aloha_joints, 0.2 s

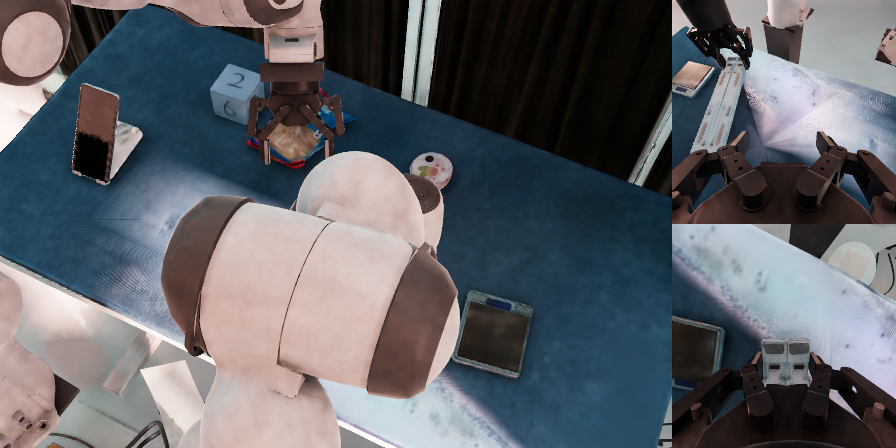R joints -9 0 18 -160 1 160 115, 370 -192 61, -2 1 -100, -46 89 2, 56. L joints 10 31 -24 -101 -15 100 97, 501 48 149, -54 -34 -77, -51 86 -2, 85. Camera -158 -399 1193, 47 27 -84, 50 -86 0
[0.183, 0.549, -0.426, -1.760, -0.267, 1.751, 1.700, 1.00, -0.158, 0.005, 0.315, -2.796, 0.022, 2.787, 2.008, 0.66]

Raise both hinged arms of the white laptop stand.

[0.112, 0.599, -0.440, -1.711, -0.279, 1.779, 1.614, 1.00, -0.189, -0.095, 0.261, -2.911, 0.085, 2.815, 1.818, 0.19]
